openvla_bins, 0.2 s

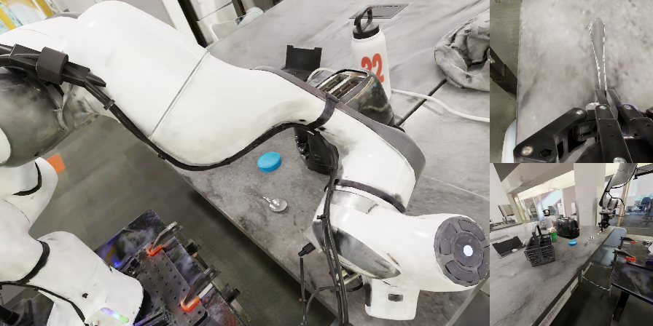R 201 190 651, -6 30 95, 78 -58 23, 6. Camera 610, -36 -72 -59

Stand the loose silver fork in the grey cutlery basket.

117 109 119 128 126 121 0
